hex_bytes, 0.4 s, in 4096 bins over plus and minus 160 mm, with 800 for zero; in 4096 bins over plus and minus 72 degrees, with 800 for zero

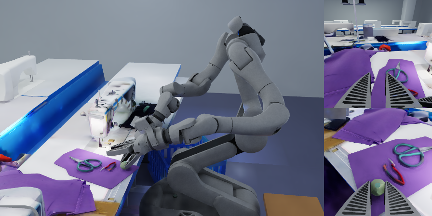R -160 781 1431, -57 72 -39, -56 1 83, 32. L -197 658 1311, -89 37 26, 28 0 96, 35. Camera 810, 0 34 94, 100 0 0

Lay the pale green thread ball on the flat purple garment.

8007F87FB800800800C69800800800800800800B25
